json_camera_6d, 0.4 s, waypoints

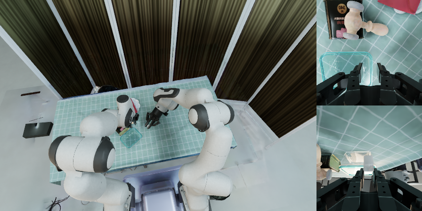R -76 150 1233, -58 80 19, 69 60 -41, 17. L -186 140 1207, 5 55 83, 72 -60 35, 28. Camera 1216, -1 -54 -84
{"right": {"position": [-0.076, 0.150, 1.233], "rotation": [0.441, 0.107, 0.891, 0.689, 0.596, -0.413], "gripper": 0.017}, "left": {"position": [-0.186, 0.140, 1.207], "rotation": [-0.693, -0.584, 0.422, 0.719, -0.598, 0.354], "gripper": 0.028}}

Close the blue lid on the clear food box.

{"right": {"position": [-0.084, 0.141, 1.236], "rotation": [0.413, 0.116, 0.903, 0.699, 0.595, -0.396], "gripper": 0.000}, "left": {"position": [-0.172, 0.154, 1.218], "rotation": [-0.701, -0.591, 0.399, 0.713, -0.594, 0.372], "gripper": 0.028}}
